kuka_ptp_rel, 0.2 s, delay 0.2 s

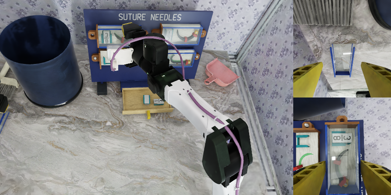R joints 27 119 100 7 -4 -85, 563 -9 274, 84 50 -21, 23 1 97, 70. L joints 20 127 111 -74 0 28, 399 460 72, -2 0 -100, -12 -99 1, 85. Camera -1 2 841, 51 -11 -85, -4 -99 11

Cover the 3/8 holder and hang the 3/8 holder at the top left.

R: PTP_REL {A1 -0.04, A2 0.10, A3 0.10, A4 0.00, A5 -0.03, A6 -0.01}
R: GRIP(57.2)
L: GRIP(85.3)
